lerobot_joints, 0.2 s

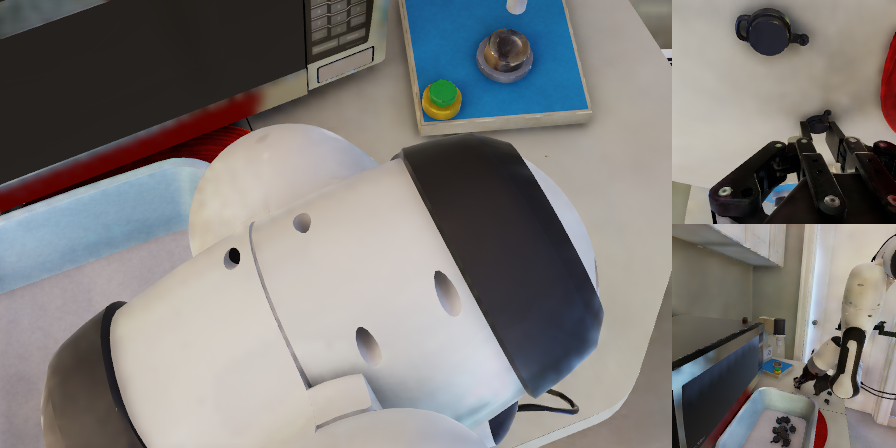R joints 14 62 -20 -121 11 210 30, 601 -150 15, 49 -33 -81, 56 83 0, 22. Camera 162 90 954, 45 -14 -88, -31 -95 0
{"j1.pos": 13.8, "j2.pos": 62.1, "j3.pos": -20.4, "j4.pos": -120.7, "j5.pos": 11.1, "j6.pos": 210.2, "j7.pos": 30.1, "grip.pos": 25}

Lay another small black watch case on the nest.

{"j1.pos": 11.4, "j2.pos": 57.6, "j3.pos": -21.0, "j4.pos": -122.6, "j5.pos": 6.3, "j6.pos": 208.3, "j7.pos": 29.2, "grip.pos": 13}
